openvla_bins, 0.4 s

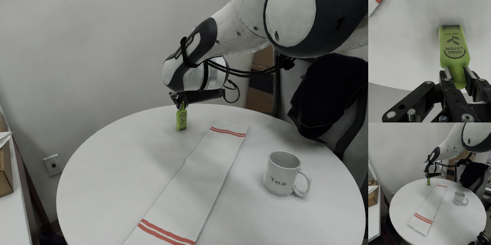R -9 -64 908, -21 56 80, -90 21 -38, 20. Camera 477, 0 -88 -47

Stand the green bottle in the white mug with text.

151 98 80 126 125 125 1
